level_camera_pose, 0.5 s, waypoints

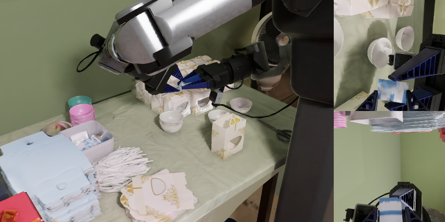R 48 522 1038, -90 18 -40, 40 0 -92, 29. L 37 516 1031, 58 61 54, 49 -79 37, 31. Camera 707, 0 51 86, 100 0 0
R512631509410518460540500408029 L509629508558561554549421537031

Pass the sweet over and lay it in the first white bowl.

R512630510410517461540500408014 L509629508558561554549421537024
